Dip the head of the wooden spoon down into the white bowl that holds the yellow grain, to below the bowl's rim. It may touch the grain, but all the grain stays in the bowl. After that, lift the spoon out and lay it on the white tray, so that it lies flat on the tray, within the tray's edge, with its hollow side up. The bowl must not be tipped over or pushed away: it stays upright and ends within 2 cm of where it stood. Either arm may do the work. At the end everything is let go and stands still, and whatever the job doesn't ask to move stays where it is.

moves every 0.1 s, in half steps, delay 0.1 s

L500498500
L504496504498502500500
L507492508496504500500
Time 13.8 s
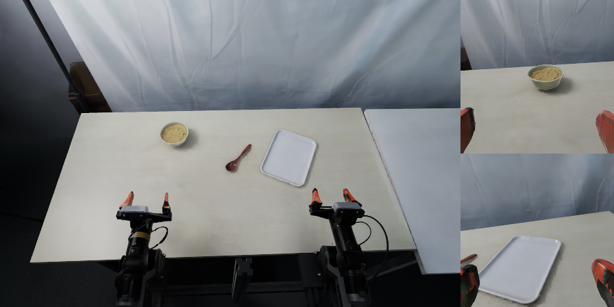C558 R584702343500518598600509498100 L436706339497514599600509501100

L513484513492508500500
L519474519492510500500
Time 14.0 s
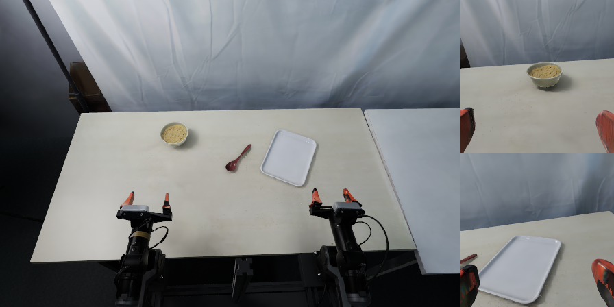C558 R584702343500518598600509498100 L437706340499517599600509500100

L524468528492512500500
L530466536490514499500
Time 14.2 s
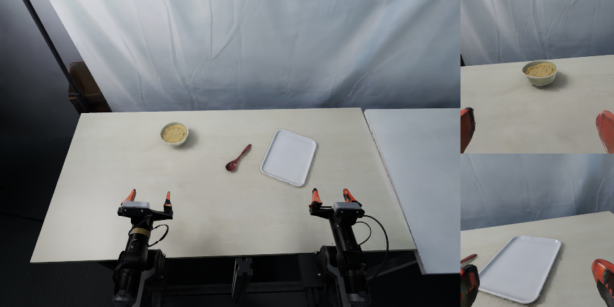C558 R584702343500518598600509498100 L438704341501520598600509497100

L539468546488516501500
L547470553486520501500
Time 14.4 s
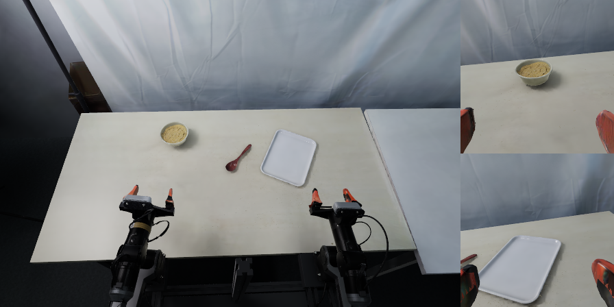C558 R584702343500518598600509498100 L440702344505523597599509492100

L556474562486520501500
L566482566486522501500
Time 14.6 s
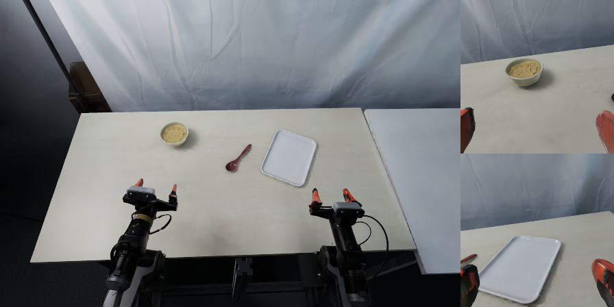C558 R584702343500518598600509498100 L445700349512530595598509484100

L576490573484524501500
L586500573484524501500
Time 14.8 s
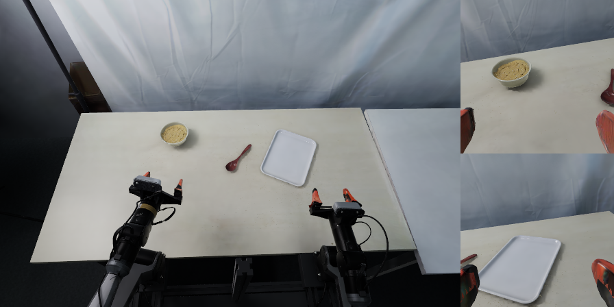C558 R584702343500518598600509498100 L451700355518535592597509477100

L594512574484526501500
L602524570484526501500
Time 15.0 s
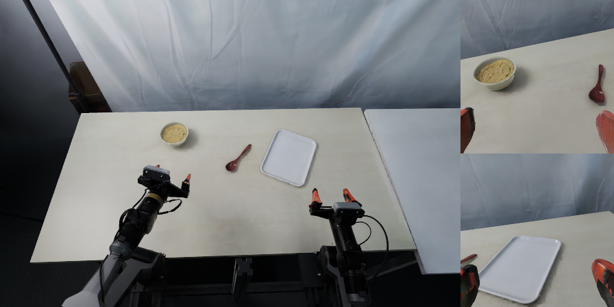C558 R584702343500518598600509498100 L456700359523539589596508472100

L606534565484526503500
L609542559484526503500
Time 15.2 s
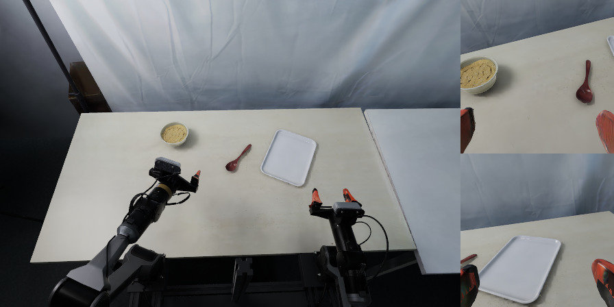C558 R584702343500518598600509498100 L464703364529545585593507464100

L605548548484526501500
L602554540484524501500
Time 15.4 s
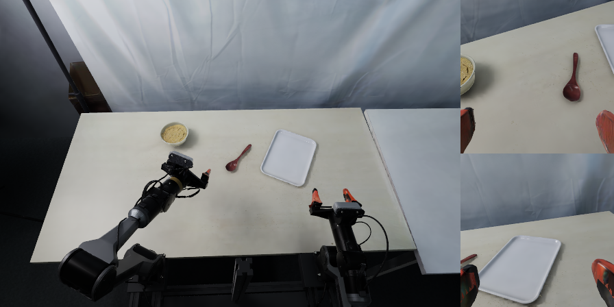C558 R584702343500518598600509498100 L475709370535552578590506456100

L594554532486524499500
L585552523488522499500
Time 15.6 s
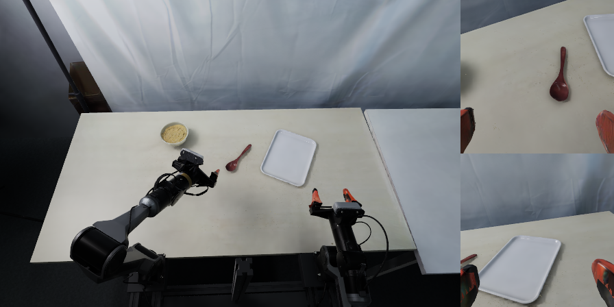C558 R584702343500518598600509498100 L482714373539556573587504451100

L573546514490518499500
L558536508492514500500
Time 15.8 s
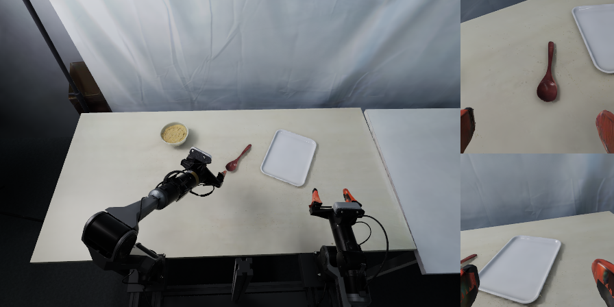C558 R584702343500518598600509498100 L488718374543559569584503446100

L540522506494508500500
L524510505
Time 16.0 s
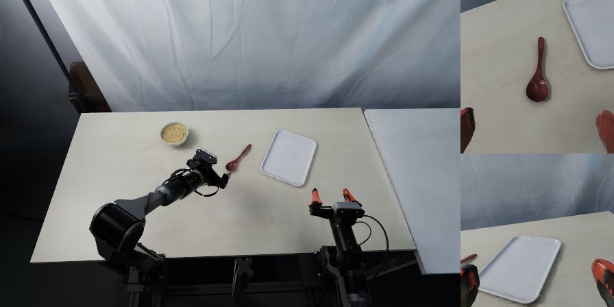C558 R584702343500518598600509498100 L490721374544560567583502444100

L514502503
L510500503
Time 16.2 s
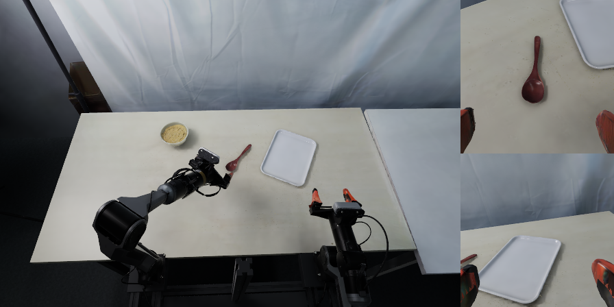C558 R584702343500518598600509498100 L492721375544560566582502443100

L508500502
L506500502
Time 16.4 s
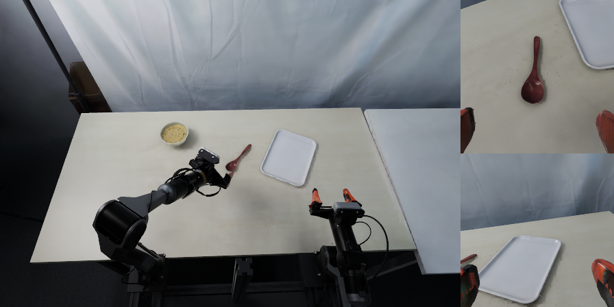C558 R584702343500518598600509498100 L492721375544560566582502443100

L506502502
L504502500
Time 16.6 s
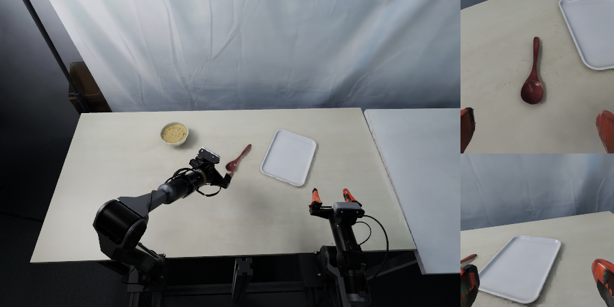C558 R584702343500518598600509498100 L492721375545560566582502443100

hold
hold
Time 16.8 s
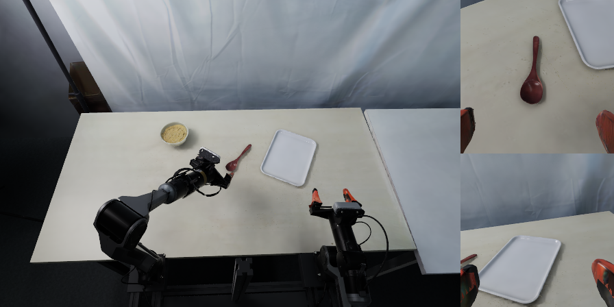C558 R584702343500518598600509498100 L492721375545561566582502443100

hold
L515516521502502498460
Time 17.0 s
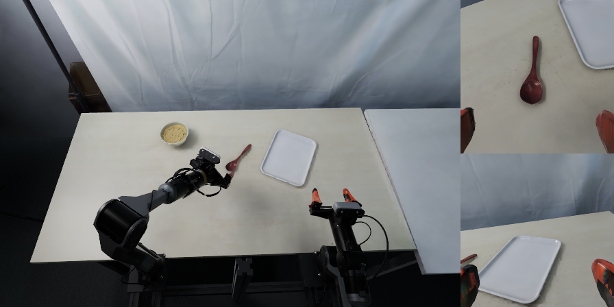C558 R584702343500518598600509498100 L492721375545561566582502443100

L528534542502502498460
L535544556502502500465
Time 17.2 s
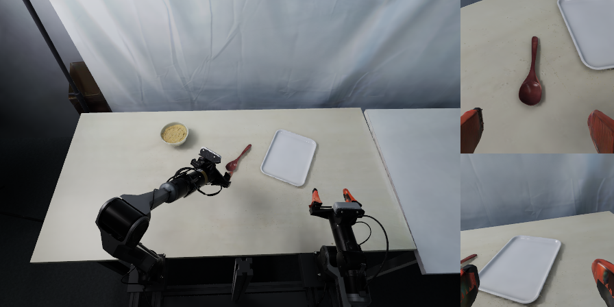C558 R584702343500518598600509498100 L494723376545561565581501442076

L536544562502500498476
L536542564502502498486
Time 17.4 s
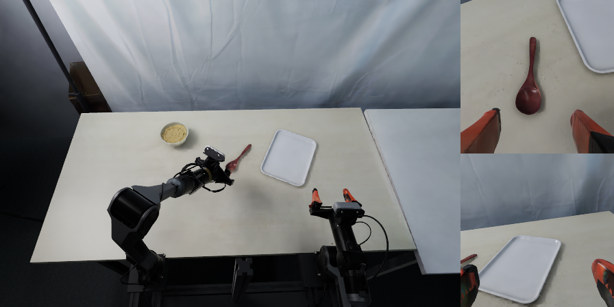C558 R584702343500518598600509498100 L498728382546561565581501441047

L536540564502502498495
L536542562502502500490
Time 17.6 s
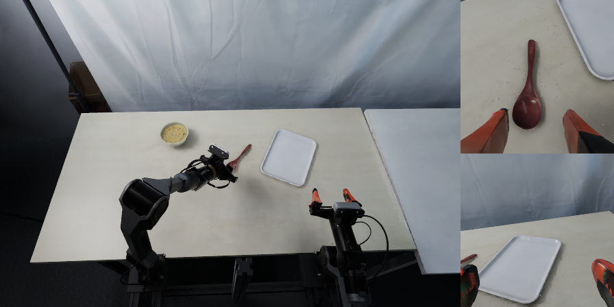C558 R584702343500518598600509498100 L501731386547560564581501441043

L534544564502502500490
L532544562502502500495
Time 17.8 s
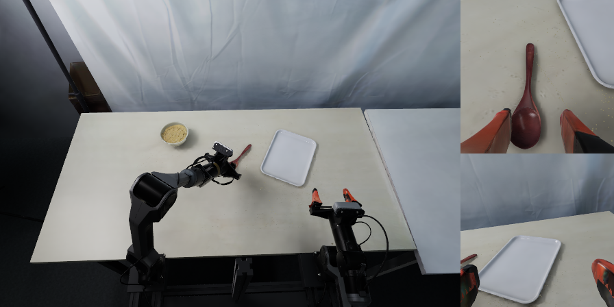C558 R584702343500518598600509498100 L504735391547560564580501440036

L530546562
L527546558
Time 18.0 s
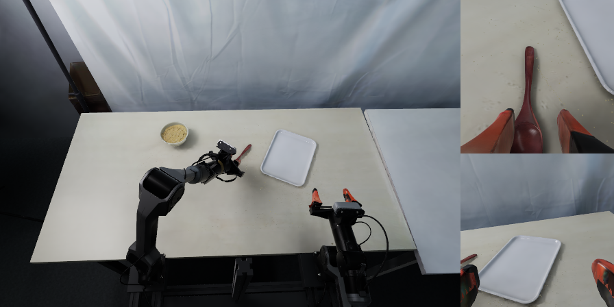C558 R584702343500518598600509498100 L508740396548560564580501439033

L523542551
L512526533
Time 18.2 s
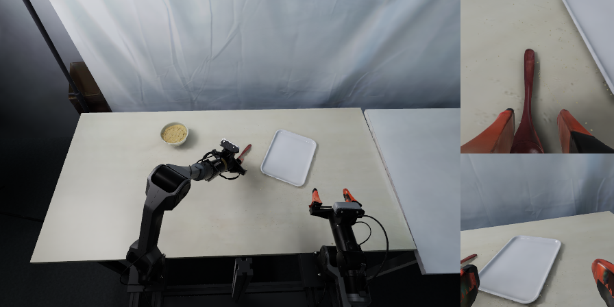C558 R584702343500518598600509498100 L510744400548560564579501439033

L508520527
L508518527
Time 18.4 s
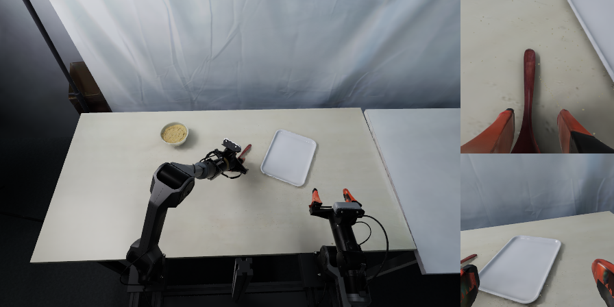C558 R584702343500518598600509498100 L512747403548561563579501439033

L510518527502502500500
L507516522
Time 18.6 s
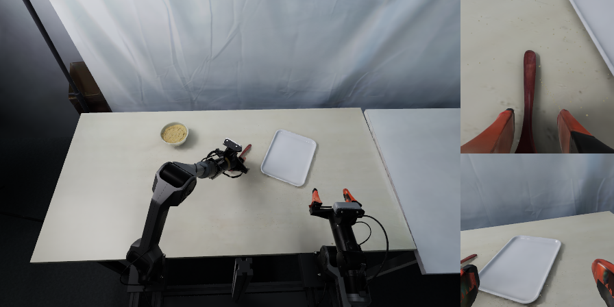C558 R584702343500518598600509498100 L513749405548560563579501439033

L505512518
L503508516
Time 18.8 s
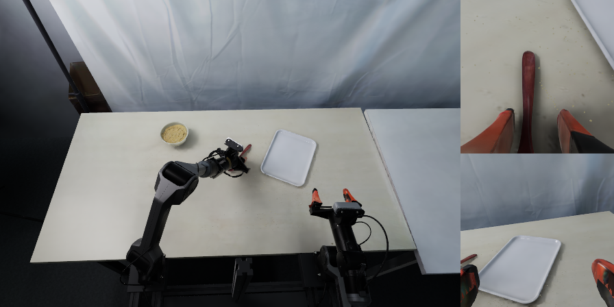C558 R584702343500518598600509498100 L515751406549560563578501438033

L501506516
L501506516
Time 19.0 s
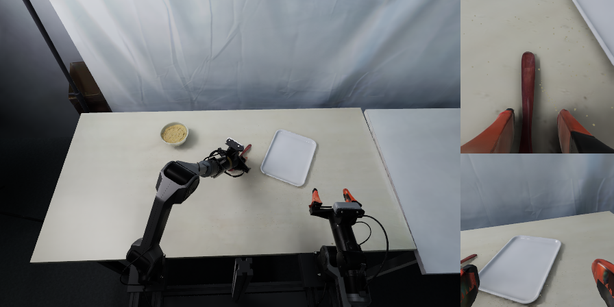C558 R584702343500518598600509498100 L515752407549560563578501438033

L501508516
L501506514
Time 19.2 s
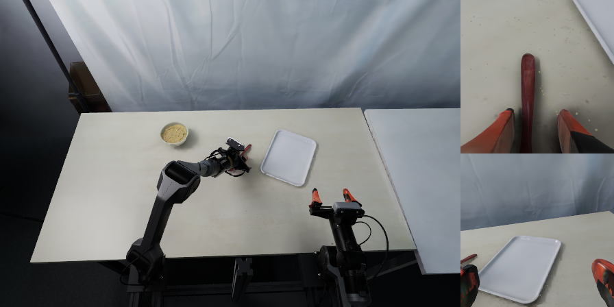C558 R584702343500518598600509498100 L516752408549560563578501438033

L497504510
L494500506
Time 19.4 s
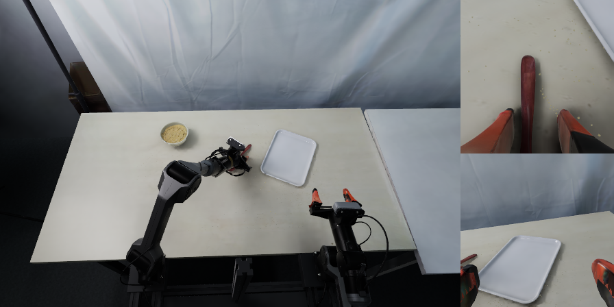C558 R584702343500518598600509498100 L517753409549560563578501438033

L492500504
L492500504
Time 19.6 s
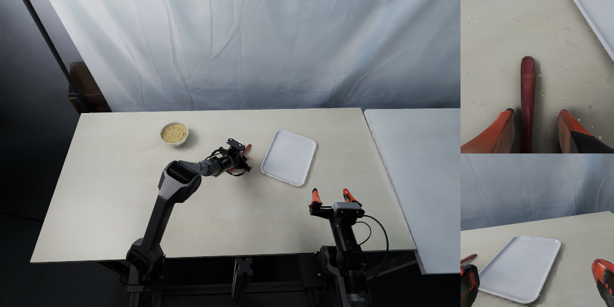C558 R584702343500518598600509498100 L516753409549560563578501438033

L492498504
L494500502
L494500502
L496498502
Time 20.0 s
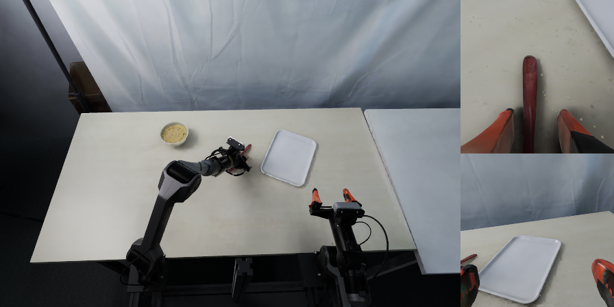C558 R584702343500518598600509498100 L516753409549560563579501438033

hold
hold
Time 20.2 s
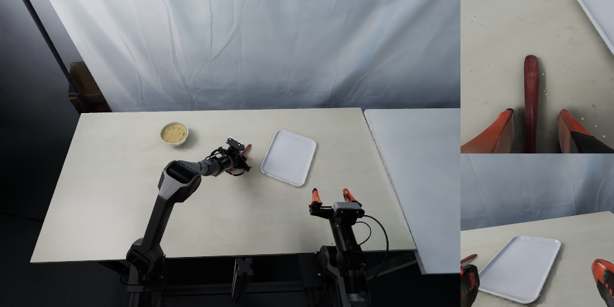C558 R584702343500518598600509498100 L516754409549560563579501438033

hold
hold
L500498500502500500467
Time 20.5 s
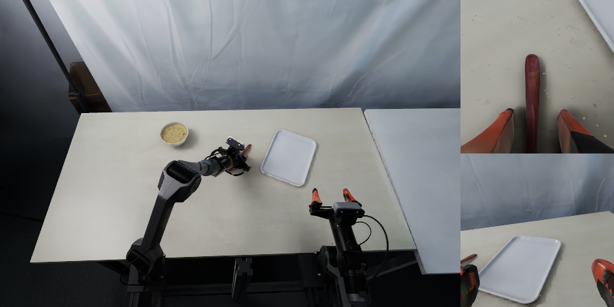C558 R584702343500518598600509498100 L516754409548560563579501438033

L500498500502500500467
L500498500500500500482
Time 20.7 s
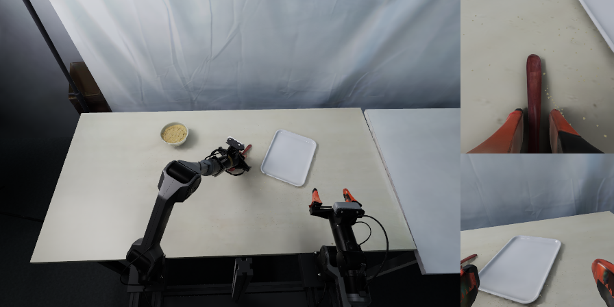C558 R584702343500518598600509498100 L516754410548560563579501438014

L502500498500500500491
L502500498500500498491
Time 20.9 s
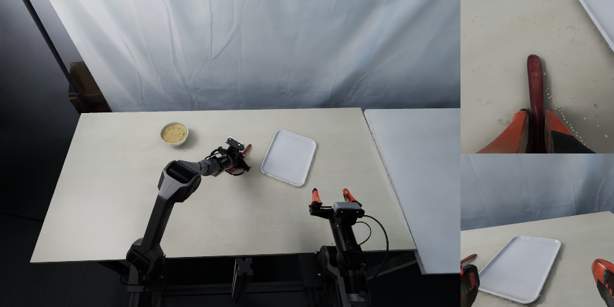C558 R584702343500518598600509498100 L515753410548560564579502438010

L502498498500500500491
L486474501502496498491
L470450504504492496491
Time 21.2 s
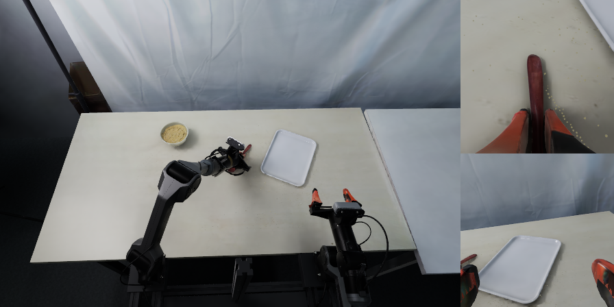C558 R584702343500518598600509498100 L515753409548560564579502439010

L443430521510484497491
L424424537514480495491
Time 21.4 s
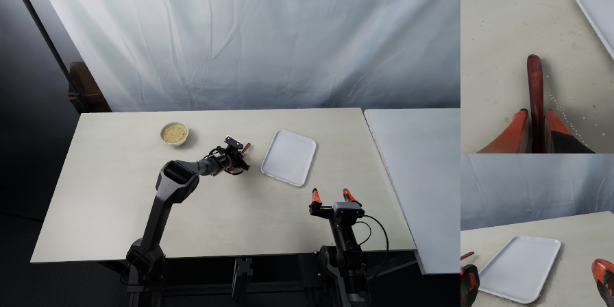C558 R584702343500518598600509498100 L512747410547558566581502441010

L415438543514478497491
L417452545512480495491
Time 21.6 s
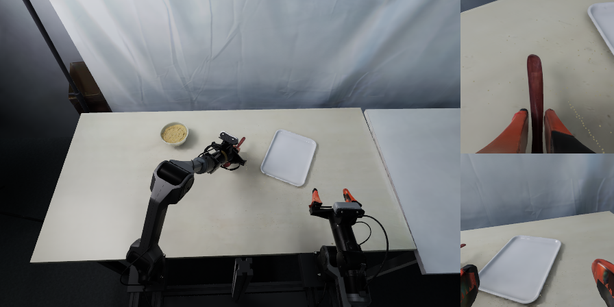C558 R584702343500518598600509498100 L505742414543555571585503447010

L421460543512482495491
L448470531510488497491
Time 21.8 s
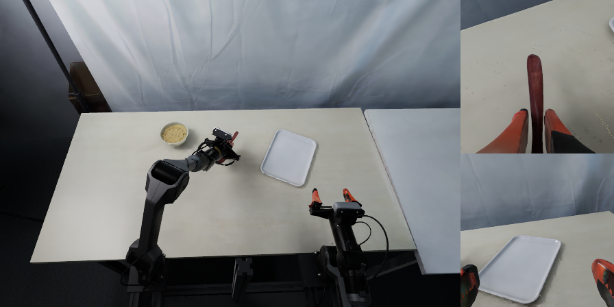C558 R584702343500518598600509498100 L500740416540553574587504450010

L448472531510488497491
L442472535512486497491
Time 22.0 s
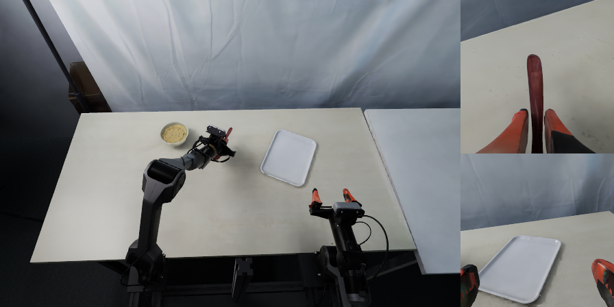C558 R584702343500518598600509498100 L495738419537551577589504455010

L429470540514484495491
L442476533512486497491
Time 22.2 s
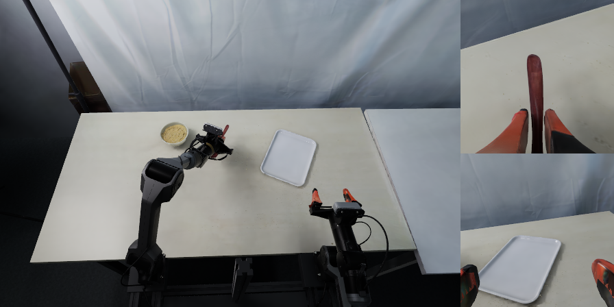C558 R584702343500518598600509498100 L491736421535549580590504457010

L440474534510486497491
L438472536512486497491
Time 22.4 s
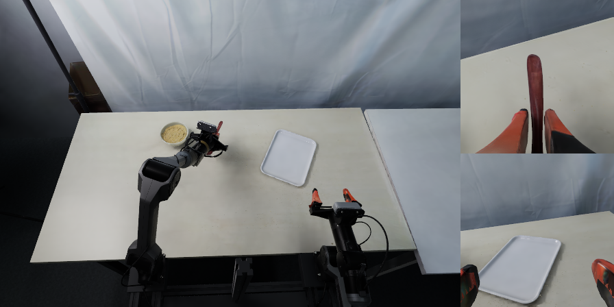C558 R584702343500518598600509498100 L486735424532547582592505462010

L429468542514486497491
L444470537512488497491
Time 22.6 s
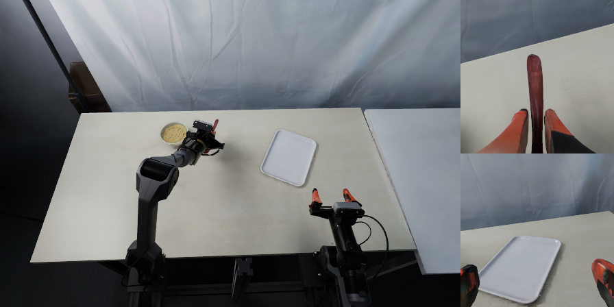C558 R584702343500518598600509498100 L479734427528545585594505466010

L444468539514488495491
L439468542514486495491
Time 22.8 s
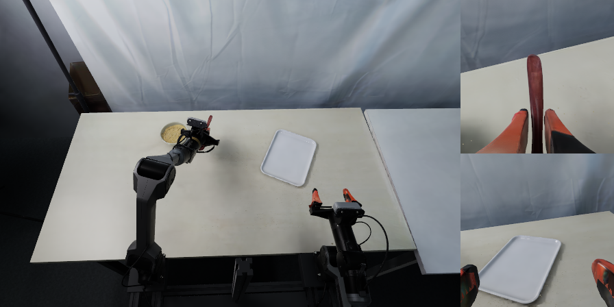C558 R584702343500518598600509498100 L476732429526543587595505469010

L429466548516484495491
L442478539512486497491
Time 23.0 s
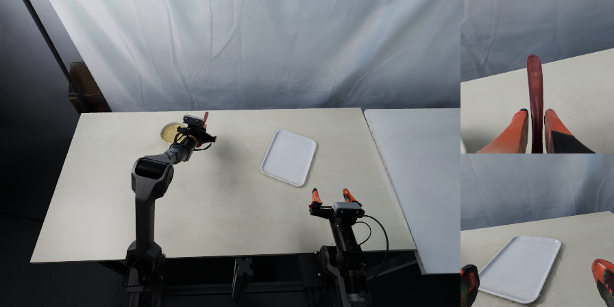C558 R584702343500518598600509498100 L471729432524539589596505473010

L442484537510488497491
L438484538510486497491
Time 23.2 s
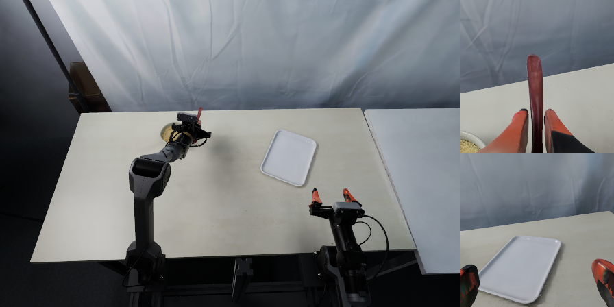C558 R584702343500518598600509498100 L465727436519536591597504478010

L427480546512484497491
L444484537510488499491
